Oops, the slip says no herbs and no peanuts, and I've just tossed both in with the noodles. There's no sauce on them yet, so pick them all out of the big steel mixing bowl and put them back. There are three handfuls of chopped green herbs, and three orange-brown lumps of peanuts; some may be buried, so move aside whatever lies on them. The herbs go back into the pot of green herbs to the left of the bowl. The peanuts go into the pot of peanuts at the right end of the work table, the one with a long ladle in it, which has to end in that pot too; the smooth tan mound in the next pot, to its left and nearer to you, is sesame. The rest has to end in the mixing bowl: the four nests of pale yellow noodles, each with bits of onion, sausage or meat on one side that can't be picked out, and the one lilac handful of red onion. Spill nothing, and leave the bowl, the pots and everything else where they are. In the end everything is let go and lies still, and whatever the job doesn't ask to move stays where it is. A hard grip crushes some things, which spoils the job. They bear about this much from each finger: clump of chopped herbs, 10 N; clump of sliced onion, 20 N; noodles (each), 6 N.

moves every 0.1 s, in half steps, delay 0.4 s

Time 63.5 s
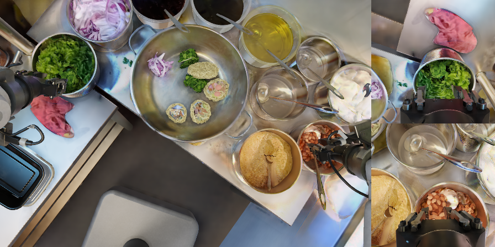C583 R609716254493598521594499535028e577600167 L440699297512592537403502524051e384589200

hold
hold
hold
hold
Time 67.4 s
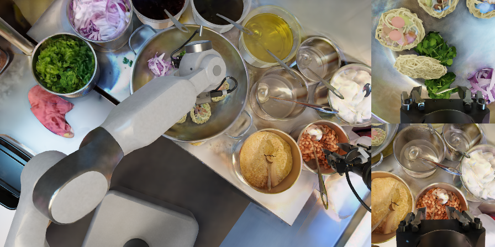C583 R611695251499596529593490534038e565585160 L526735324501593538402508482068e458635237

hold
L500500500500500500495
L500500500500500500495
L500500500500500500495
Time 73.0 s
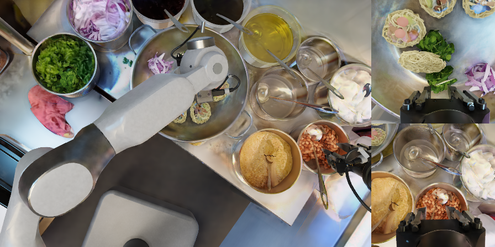C583 R611695251499596529593490534038e565585160 L525728323500593537402508482030e454636239

hold
L500500500500500500507
hold
hold
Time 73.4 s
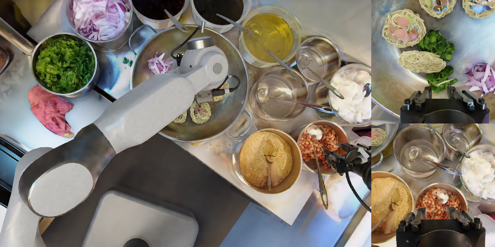C583 R611695251499596529593490534038e565585160 L525728323500593537402508482027e454636239

L500500500500500500537
L500500500500500500538
L500500500500500500528
L500500500500500500509
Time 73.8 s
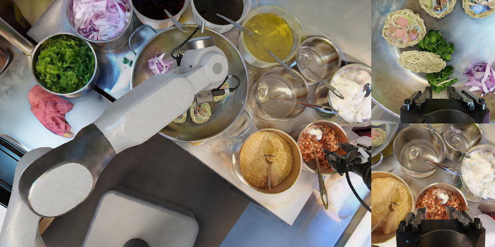C583 R611695251499596529593490534038e565585160 L525728323500593537402508482026e454636239

hold
hold
hold
hold
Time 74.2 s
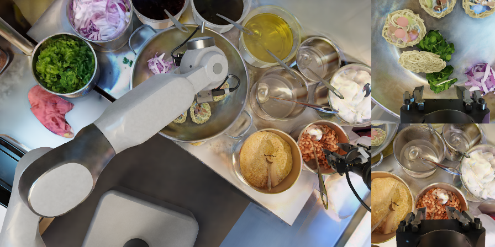C583 R611695251499596529593490534038e565585160 L525728323500593537402508482062e454636239

L500502500502498498500
L500504502
L501510504
L501516506
L501522506e497526505
L503522505e497530507
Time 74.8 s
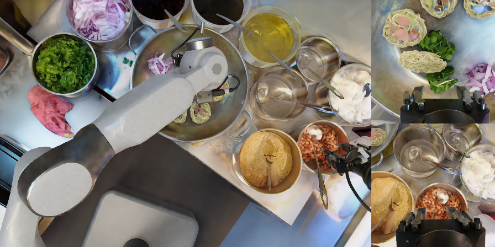C583 R611695251499596529593490534038e565585160 L525728323501593538402509481063e453636239

L506518501
L502512502
L502506502
L504502499
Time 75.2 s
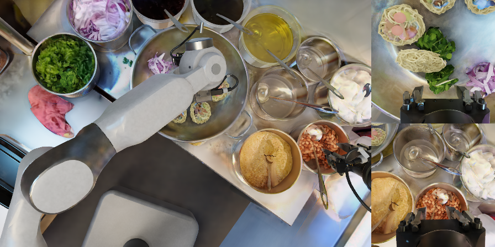C583 R611695251499596529593490534038e565585160 L526732325501592538402508482063e454639240

L504500499
L504500499
L504500499
L504500499
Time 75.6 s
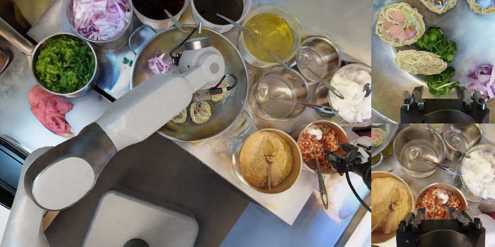C583 R611695251499596529593490534038e565585160 L525733325501593538402508481063e454641240

L504500499
hold
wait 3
L500500500500500500495
L500500500500500500495
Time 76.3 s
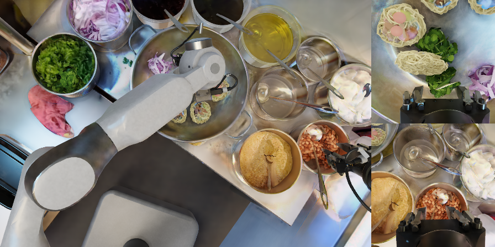C583 R611695251499596529593490534038e565585160 L526733325501593538402509481063e454641240

L500500500500500500495
L500500500500500500495
L500500500500500500495
L500500500500500500495
L500500500500500500495
L500500500500500500495
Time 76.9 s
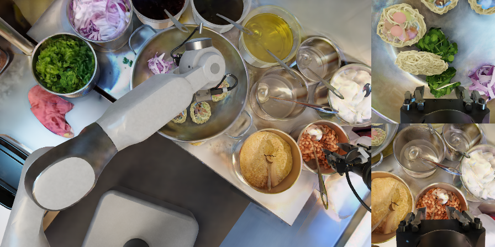C583 R611695251499596529593490534038e565585160 L526733325501593538402509481057e454641240

L500500500500500500495
L500500500500500500495
L500500500500500500495
L500500500500500500495
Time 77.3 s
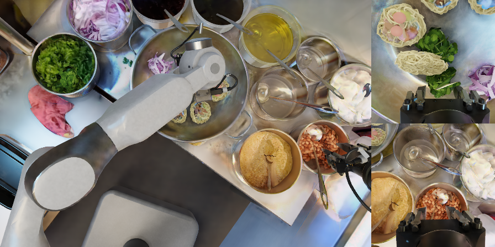C583 R611695251499596529593490534038e565585160 L526733325501593538402509481051e454641240

L500500500500500500495
L500500500500500500495
L500500500500500500495
L500500500500500500495
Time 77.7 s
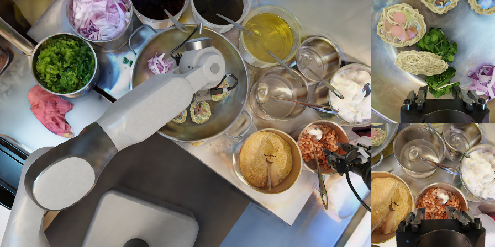C583 R611695251499596529593490534038e565585160 L526733325501593538402509481045e454641240

L500500500500500500508
hold
hold
hold
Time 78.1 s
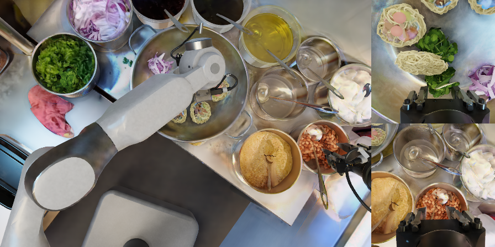C583 R611695251499596529593490534038e565585160 L526733325501593538402509481043e454641240

hold
L500498500500500498522
L500496502500500498522
L500498500500498492515
L500498500503496485500
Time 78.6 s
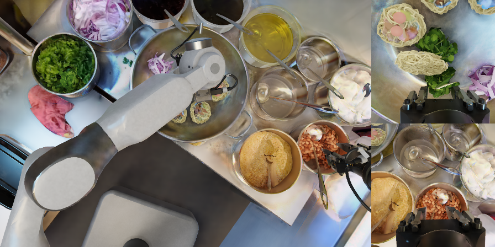C583 R611695251499596529593490534038e565585160 L526733325501593538402509481042e454641240

L498500498502494479500
L501502496501494475500e434506516
L501502496499494478500e439512513
L503506493498496480500
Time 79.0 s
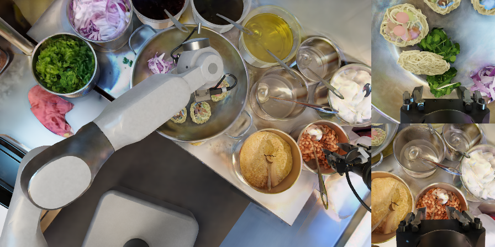C583 R611695251499596529593490534038e565585160 L526733326506592539403515480063e449641241

L505504493500498490500
L499502496
L501500496
hold
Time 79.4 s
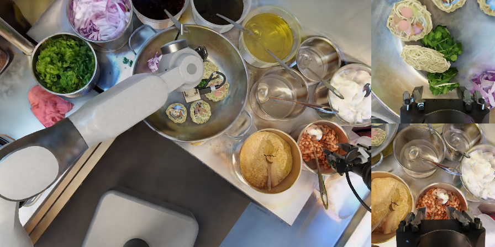C583 R611695251499596529593490534038e565585160 L527732326519590540408530476063e439641244

hold
hold
hold
L500500500500500500495
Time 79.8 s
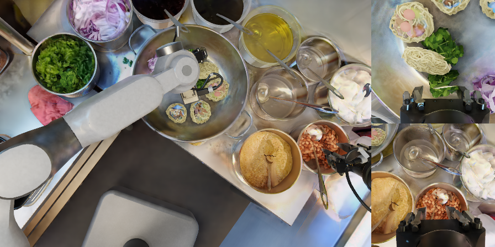C583 R611695251499596529593490534038e565585160 L527733325520589540408531475063e437642244

L500500500500500500495
L500500500500500500495
L500500500500500500495
L500500500500500500495
L500500500500500500495
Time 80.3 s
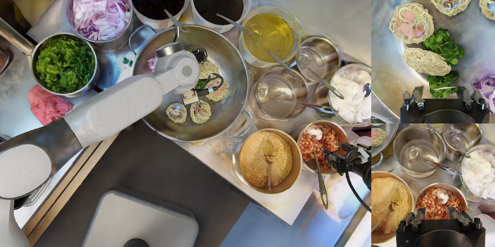C583 R611695251499596529593490534038e565585160 L527733325520589540408531475060e437642244

L500500500500500500495
L500500500500500500495
L500500500500500500495
L500500500500500500495
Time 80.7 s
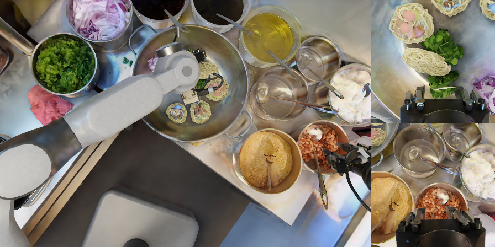C583 R611695251499596529593490534038e565585160 L527733325520589540408531475055e437642244

L500500500500500500495
L500500500500500500495
L500500500500500500495
L500500500500500500495
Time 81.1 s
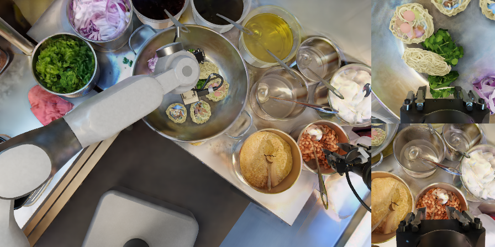C583 R611695251499596529593490534038e565585160 L527733325520589540408531475048e437642244

L500500500500500500495
L500500500500500500495
L500500500500500500495
L500500500500500500495
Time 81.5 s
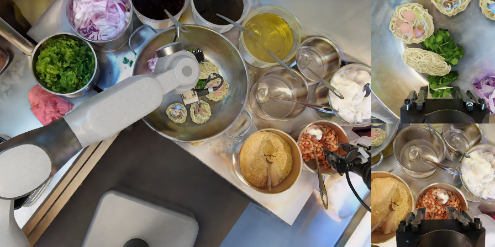C583 R611695251499596529593490534038e565585160 L527733325520589540408531475042e437642244

L500500500500500500495
L500500500500500500495
L500500500500500500508
hold
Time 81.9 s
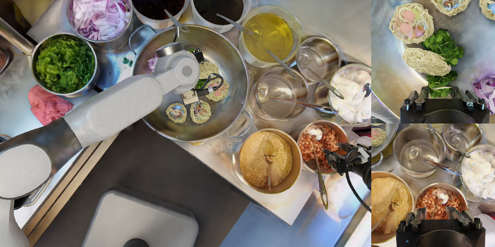C583 R611695251499596529593490534038e565585160 L527733325520589540408531475038e437642244

hold
hold
L500496500
L500494500
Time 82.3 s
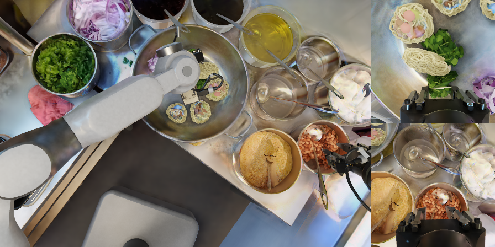C583 R611695251499596529593490534038e565585160 L527733325520589540408531475038e437642244

L502494500
L502496500
L502496500
L502494500
L502492500
L502492500
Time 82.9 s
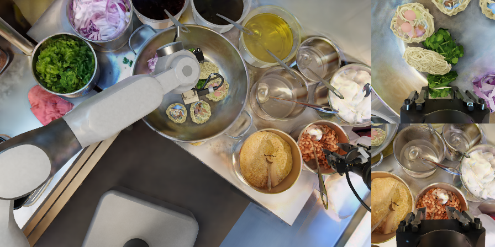C583 R611695251499596529593490534038e565585160 L527732325519589540408531475038e437641244

L502496498e496508501
Le496510501
L502504498
L500504498
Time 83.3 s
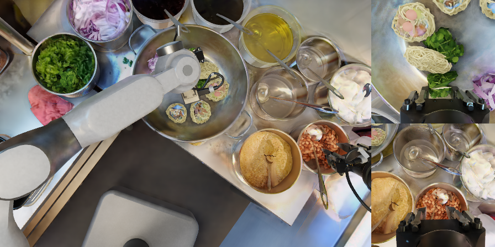C583 R611695251499596529593490534038e565585160 L527731325519589541408531475038e437641244

hold
hold
L500496498
L500490498
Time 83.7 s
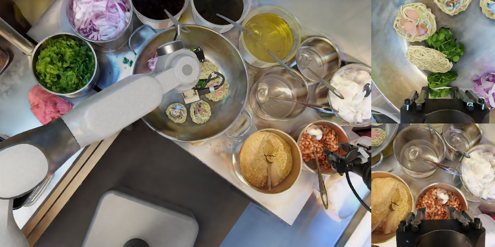C583 R611695251499596529593490534038e565585160 L527730325520589540408531475038e436641244

L499478496
L499468496
L499458494
L498454492
L501452494
L501452494
L501470496
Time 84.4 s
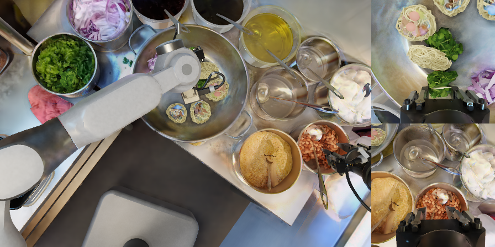C583 R611695251499596529593490534038e565585160 L526726324519590540408531475038e435639244

L502488498
hold
hold
hold
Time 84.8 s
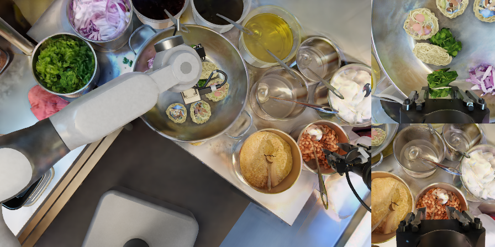C583 R611695251499596529593490534038e565585160 L526718323519589540408531475038e434635243

hold
L495478495498504502500
L492456491499508504500
L459444488499514506500
L424452482500520508500
L387472479499526513500
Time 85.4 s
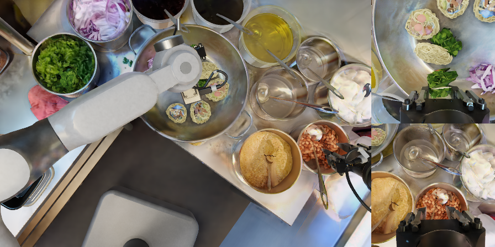C583 R611695251499596529593490534038e565585160 L525717322519590539408530476038e431633243

L374488474498532517500e399456477
L367498473496536517500e401458470
L364498476498538517500
L362498477498538517500
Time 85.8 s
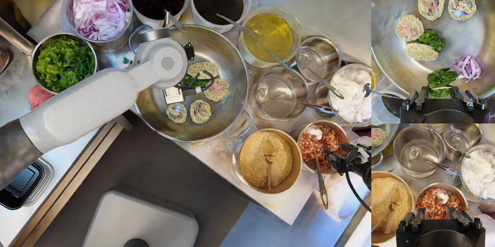C583 R611695251499596529593490534038e565585160 L515708319519591536404525487038e422628241

L365500474495540515500
L370498475495538513500e620264384
L344496479496538519500e669274384
L303488479497538523500e635328397
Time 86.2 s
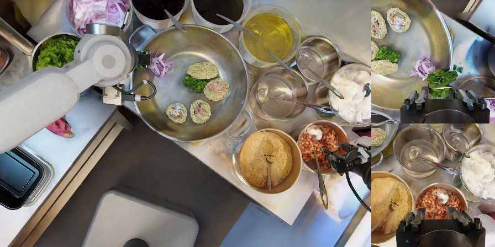C583 R611695251499596529593490534038e565585160 L487708313516594529402513514038e404620236

L263474482497536523500e561384411
L271482474494532520500e516428433
L307502468493524516507e493462459
L383532478496510509500
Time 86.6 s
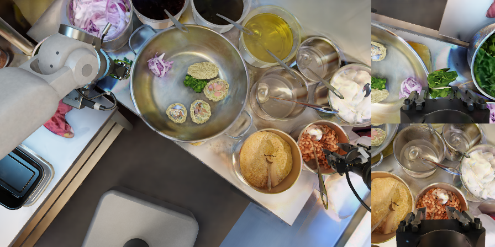C583 R611695251499596529593490534038e565585160 L475712307519596522408509538038e407601225

L450550488
L484548493e534508515
L493540495e552504515
L494522499
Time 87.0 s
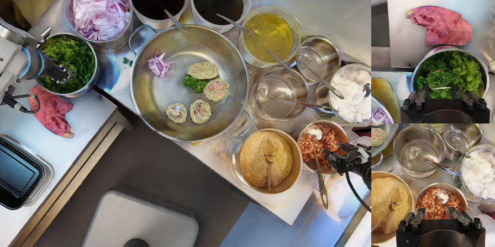C583 R611695251499596529593490534038e565585160 L440712303513598518416501555037e413589216

L493512495
L495506497
L497504497
L497504497498500500507
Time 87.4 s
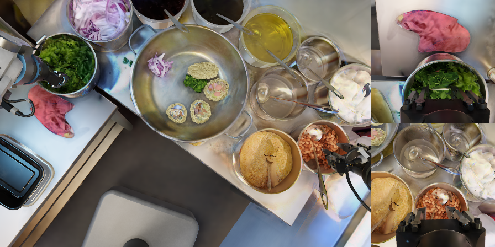C583 R611695251499596529593490534038e565585160 L437719303513598518417501555037e416590218

L497504497
L500502498
hold
hold
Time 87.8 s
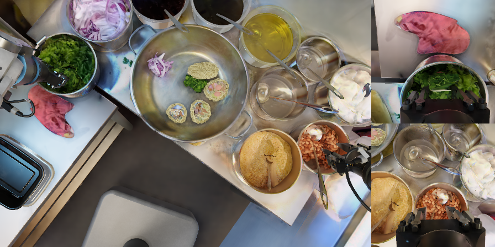C583 R611695251499596529593490534038e565585160 L436720302512598517416501555037e417590218

L500500500500500502531
L500500500500500502531
L503498503500500500522
L501496504502500500506e514498499
L502466500e521482483
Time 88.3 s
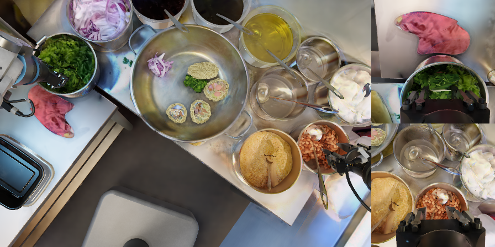C583 R611695251499596529593490534038e565585160 L436720302512598517416501555040e417590218

L502440489
L545434490502498500500
L589446487502496498500
L624470487503498497500e575480476
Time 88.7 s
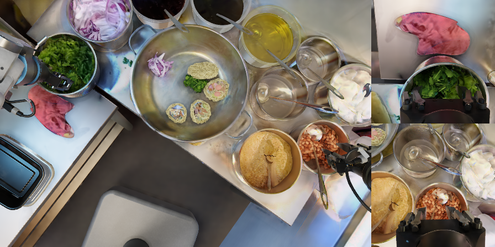C583 R611695251499596529593490534038e565585160 L436719301512598516417501555066e420589217

L629488490506496499500e576490483
L630500488506494499500
L632502486505494497500
L632500488506494499500e550506495
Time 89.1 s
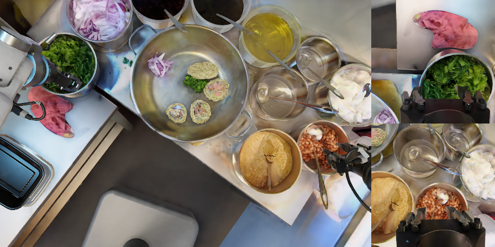C583 R611695251499596529593490534038e565585160 L451708299513597518415501552066e428584212

L633500490506494499500e541510501
L639498488505494495500
L637500489505494497500
L635502491505494497500e513528530
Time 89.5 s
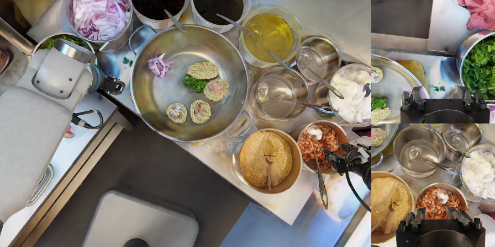C583 R611695251499596529593490534038e565585160 L474708298512597523412500547066e441583209

L641502492505494495500e503538544
L632512496505494493500
L616524499505496493500
L573540509e509558551
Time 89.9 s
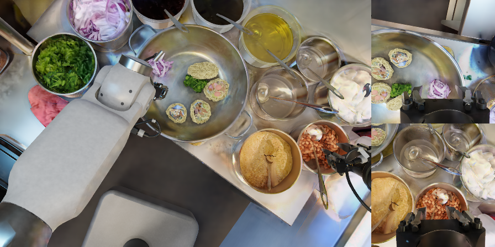C583 R611695251499596529593490534038e565585160 L500708296511596527409499542066e449586211

L543552511499498496500e498556549
L517534511
L509510504
L505496505
